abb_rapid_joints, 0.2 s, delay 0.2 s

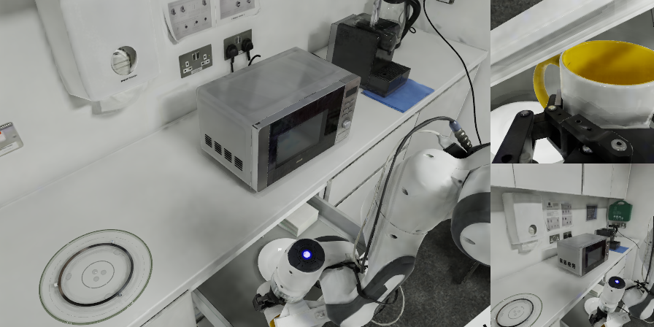R joints 21 19 0 -142 -48 172 82, 457 212 -110, 26 -3 -97, 24 97 4, 81. Camera 42 561 862, 64 -39 -66, -52 -85 0
MoveAbsJ [20.7,19.4,0.2,-142.1,-48.4,172.3,82.4], vmax, fine, tool0;
g_MoveTo 81.3;

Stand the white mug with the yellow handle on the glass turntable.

MoveAbsJ [14.6,0.5,9.9,-151.4,-21.6,175.6,74.2], vmax, fine, tool0;
g_MoveTo 41.1;
